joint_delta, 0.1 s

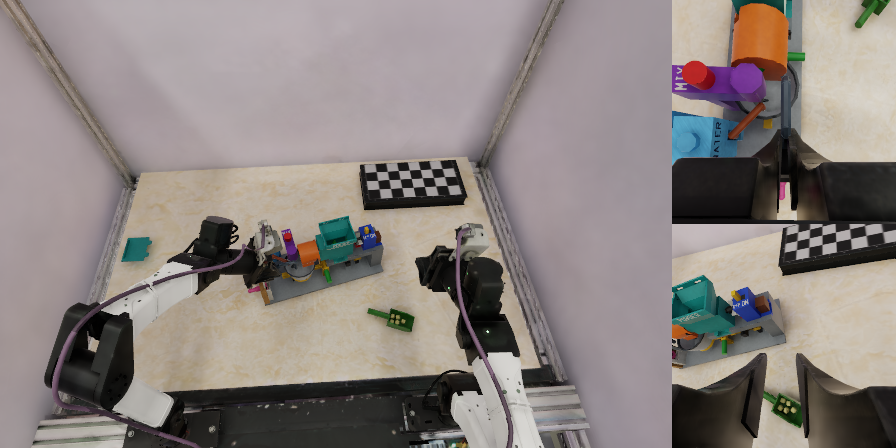R joints -3 37 31 -13 -13 14, 278 -271 219, 93 19 -32, 9 -95 -30, 32. L joints -21 91 55 -10 42 36, 324 76 125, 22 -81 -54, -96 -27 0, 8. Camera -131 -43 983, 56 -3 -83, -6 -100 0

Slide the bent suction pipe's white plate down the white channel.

R501501505514501501501 L507522502523528511492
